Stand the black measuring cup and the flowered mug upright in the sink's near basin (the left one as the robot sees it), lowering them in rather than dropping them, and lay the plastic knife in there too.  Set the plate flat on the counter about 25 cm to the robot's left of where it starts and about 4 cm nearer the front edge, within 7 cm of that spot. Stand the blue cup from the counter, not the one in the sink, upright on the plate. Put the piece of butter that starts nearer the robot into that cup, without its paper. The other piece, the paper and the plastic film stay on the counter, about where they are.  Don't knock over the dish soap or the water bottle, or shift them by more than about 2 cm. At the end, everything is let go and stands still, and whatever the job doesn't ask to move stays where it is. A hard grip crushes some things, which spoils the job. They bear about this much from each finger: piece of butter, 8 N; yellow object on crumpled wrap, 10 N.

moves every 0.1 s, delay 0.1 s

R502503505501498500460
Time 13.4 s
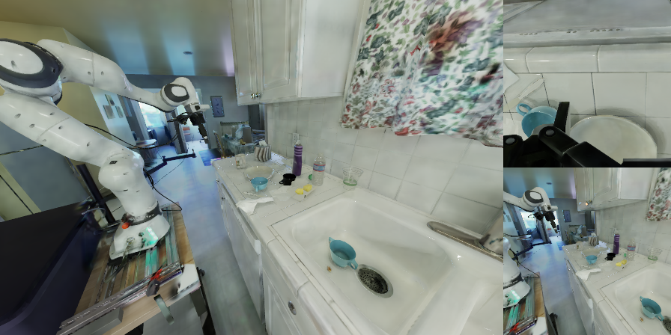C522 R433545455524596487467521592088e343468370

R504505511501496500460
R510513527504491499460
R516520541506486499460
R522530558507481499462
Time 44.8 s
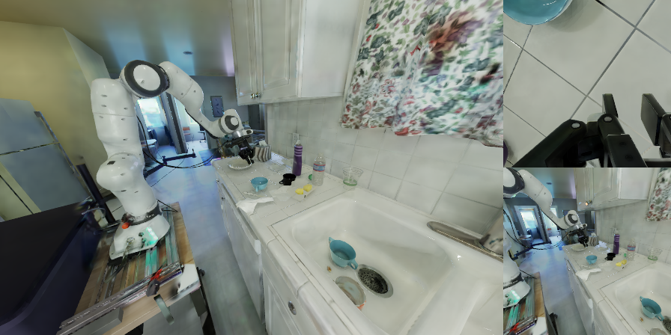C522 R496584468531594486422534553026e403470399

R570498441508512508500
R573503441508513508500
R574507441507513509500
R574513440506513510518
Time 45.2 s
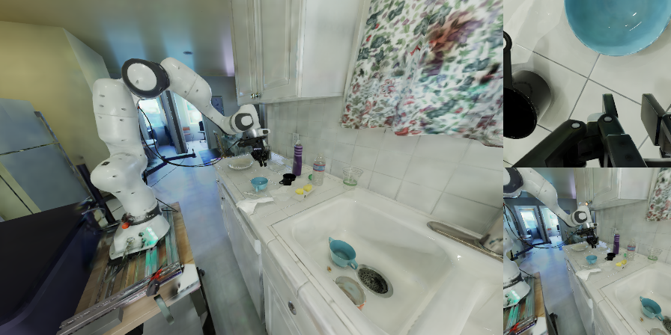C522 R518582446520598491429521567026e411473394

R575517440506513510518
R575522440506514510515
R576526441506514510505
R570526447505512509500
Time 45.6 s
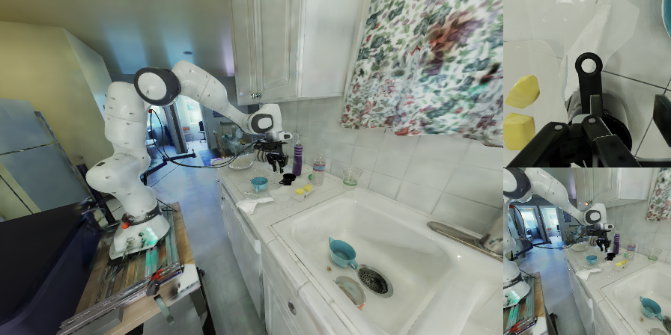C522 R537586426508600496438509578044e424481390

R565526453505511508500
R552521466504508506500
R541516476502506504500
R528510486501504502500
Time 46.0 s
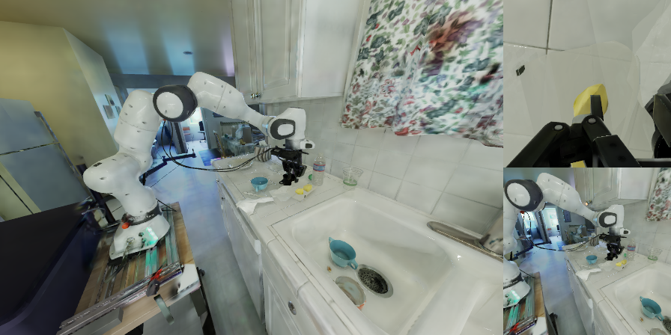C522 R550592414500600500445500583044e436492387

R518505493
R512502495
R509501494
R508501494
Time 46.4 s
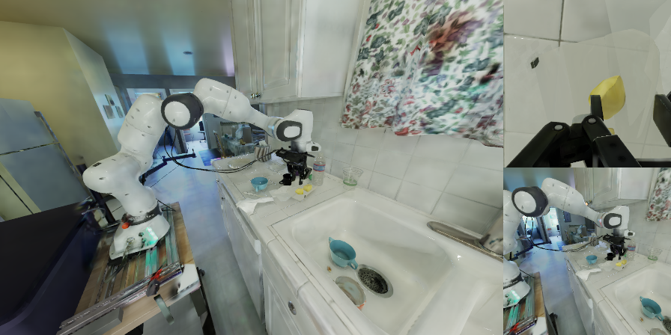C522 R553592414499600501446499584044e440497387

R507502494
R506503494
R504503495
R502502496
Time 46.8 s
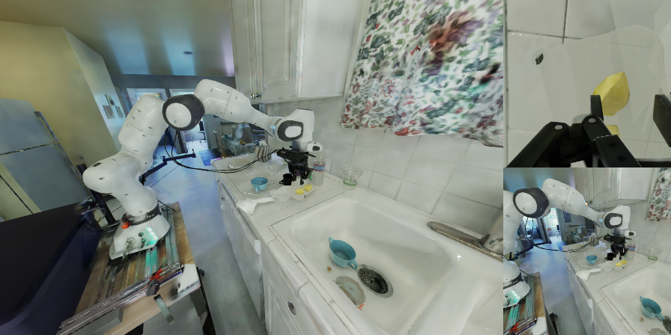C522 R554593413500600501446499584044e441498387

R501500498
hold
hold
hold
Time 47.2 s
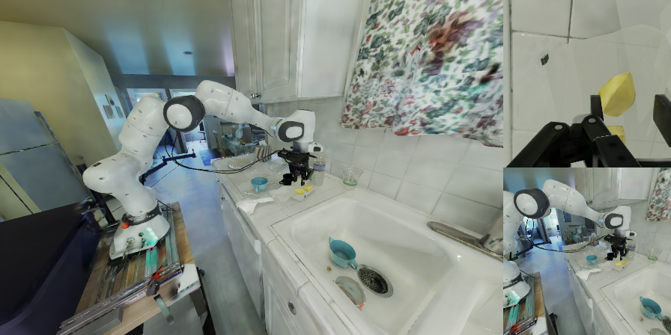C522 R555593412500600501447499585044e441499387

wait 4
R500501499500503500500
R500502500500507500500
R502504502501518501500
R503507504502528501500
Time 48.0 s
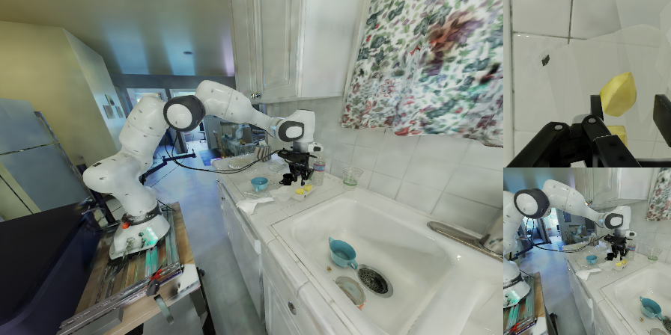C522 R555593412500600500451500587044e441499387

R505509507503536501500
R507511508504540501500
R508513508504533500500
R508515508503526500500
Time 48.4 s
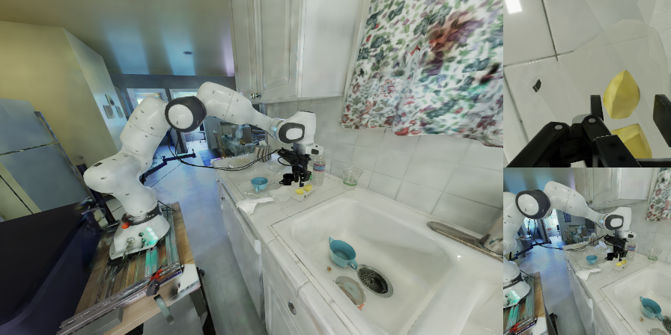C522 R555595413498600502484498599044e442500388

R508520506503516499500
R508523506502510498500
R508526505502506498500
R507527505502504498500
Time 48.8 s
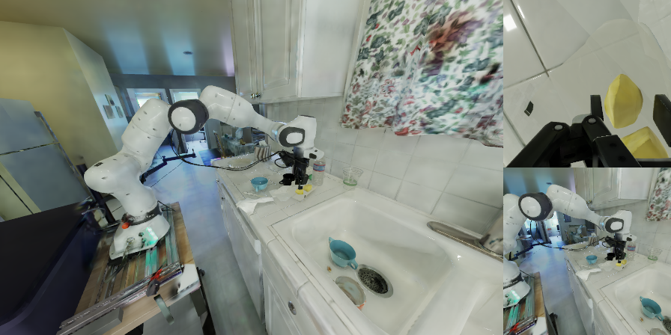C522 R555601414497600503495497600044e443503389

R507525505502503498500
R507522505502503497500
R507515504502503497500
R506509504502503497500
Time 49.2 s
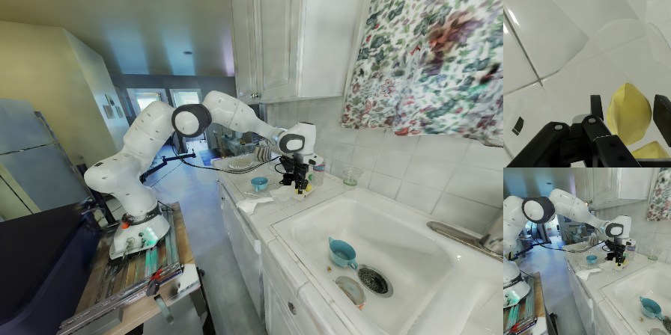C522 R556607414497600503496497600044e445505390

R505504503502503498477
R505502503502503498477
R505502503502503498481
R505502503502503498491
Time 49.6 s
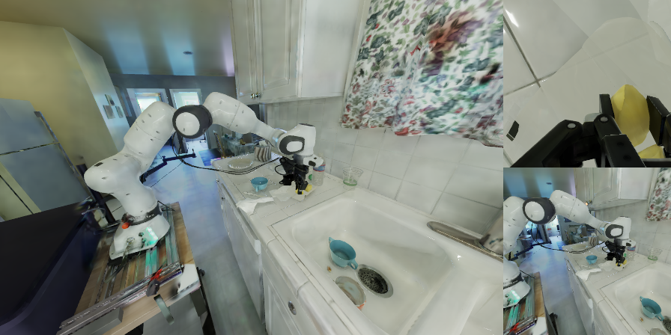C522 R556608414498600503496497600021e445506390

R504502502501502498500
R502502502
R501502501
R499502501
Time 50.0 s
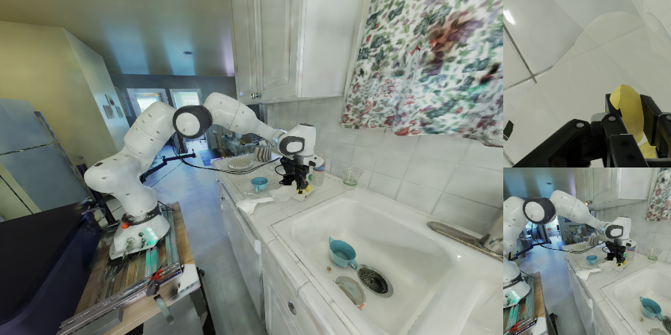C522 R557608415500600504498496600021e445506390

R499502500
R498501500
hold
R498494500
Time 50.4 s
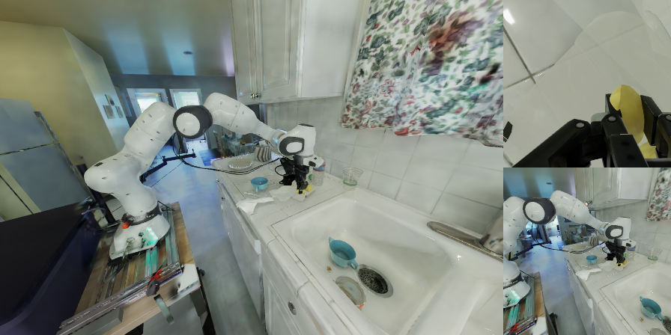C522 R557608415500600504498496600021e445506390

R498486499
R497468499
R497449498
R486437501499500501500
R474433504
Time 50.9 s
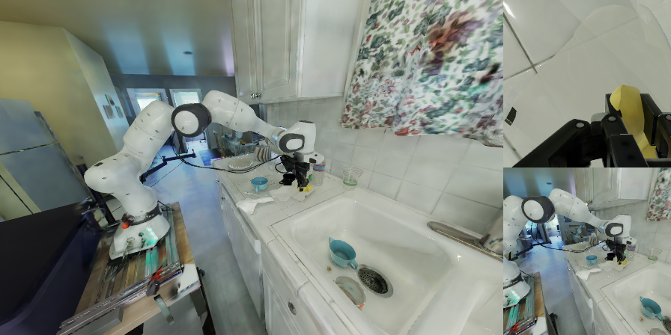C522 R558600415502600504498496600021e442502390

R450449512498501503500
R430467519498501503500
R413485524497500503500
R405494526497500502500
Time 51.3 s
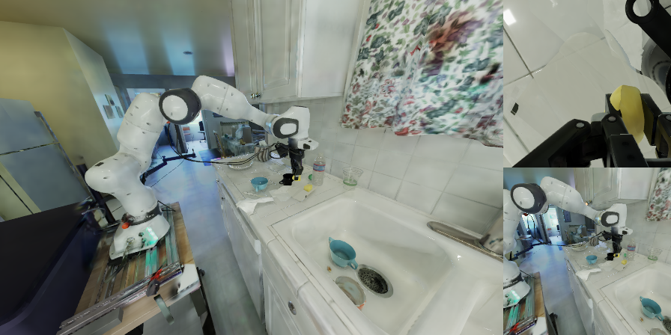C522 R547589421501600503500497600021e434491391

R402498525
R401499523
R407497520497500500500
R413496517
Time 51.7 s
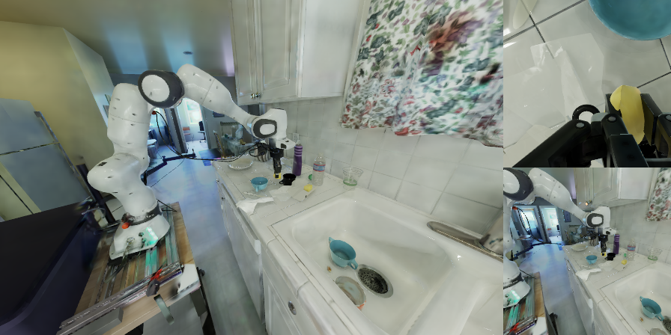C522 R522591432499600502500498600021e420478392

R432495511497499499500
R449494505498499498500
R469494499498499498500
R483494495
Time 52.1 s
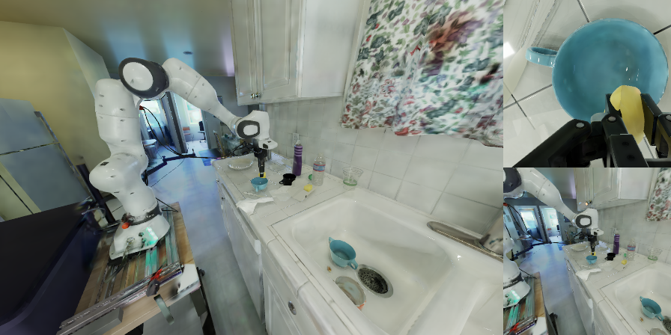C522 R506591437498600502501498600021e410472392

R491494495
R495494496
R496494497
R496494497
